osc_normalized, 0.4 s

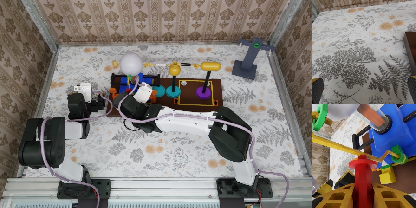R 315 139 163, 78 35 -52, -15 -71 -69, 15. L 385 327 76, 90 9 -43, 5 -99 -10, 93. Camera -171 2 959, 50 3 -87, 0 -100 -3

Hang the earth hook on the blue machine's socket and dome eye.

[-0.002, -0.002, 0.007, 0.000, 0.000, 0.000, 1.00, 0.000, 0.000, 0.000, 0.000, 0.000, 0.000, -1.00]
